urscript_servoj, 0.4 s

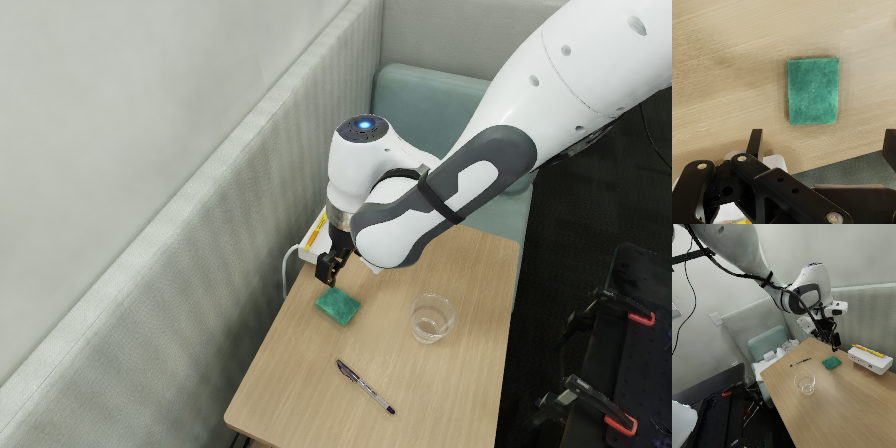R joints 11 44 -4 -106 5 152 10, 626 80 138, 0 0 -100, 12 99 0, 88. Camera 417 499 829, 32 -56 -76, -84 -54 5
servoj([0.1977, 0.7661, -0.0716, -1.8441, 0.0804, 2.6541, 0.1704])
rq_move(2)

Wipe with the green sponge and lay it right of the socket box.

servoj([0.1924, 0.8334, -0.0611, -1.8054, 0.0798, 2.6772, 0.1524])
